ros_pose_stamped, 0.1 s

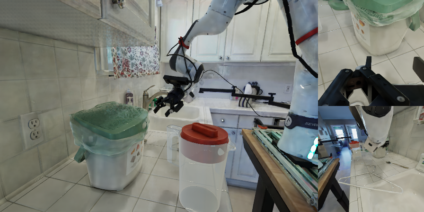R 544 -69 175, 41 75 -52, 89 -45 5, 68. Camera 390 622 370, 22 -95 -22, -97 -23 1
pose: {position: {x: 0.5437, y: -0.0690, z: 0.1746}, orientation: {x: -0.735, y: -0.469, z: -0.429, w: 0.238}}
gripper: {position: 0.0679}

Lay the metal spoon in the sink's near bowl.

pose: {position: {x: 0.5277, y: -0.0852, z: 0.1669}, orientation: {x: -0.770, y: -0.514, z: -0.329, w: 0.183}}
gripper: {position: 0.0618}
